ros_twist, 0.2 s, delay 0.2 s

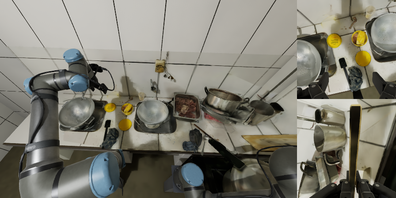R 150 -1063 256, 73 12 -67, -65 -18 -74, 12. L 417 308 436, 25 -3 -97, -22 -98 -3, 88. Camera -121 -46 984, 67 2 -75, 4 -100 1

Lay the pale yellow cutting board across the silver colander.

right_twist: {linear: {x: -0.014, y: 0.015, z: 0.049}, angular: {x: -0.05, y: 0.09, z: -0.07}}
right_gripper: {position: 0.000}
left_twist: {linear: {x: 0.011, y: -0.011, z: 0.003}, angular: {x: 0.02, y: 0.08, z: -0.08}}
left_gripper: {position: 0.088}
